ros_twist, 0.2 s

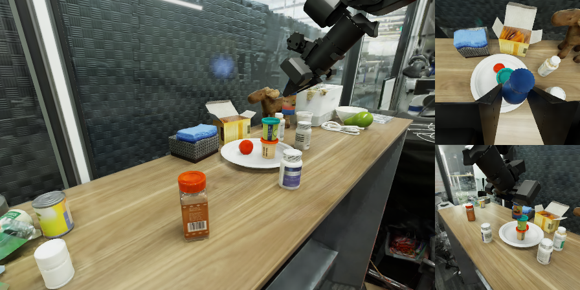R 513 17 191, 65 2 -76, 3 -100 -1, 28. Camera 214 554 277, 68 -64 -36, -69 -72 -2

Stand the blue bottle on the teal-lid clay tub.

twist: {linear: {x: 0.084, y: 0.021, z: 0.037}, angular: {x: 0.00, y: 0.00, z: 0.03}}
gripper: {position: 0.022}
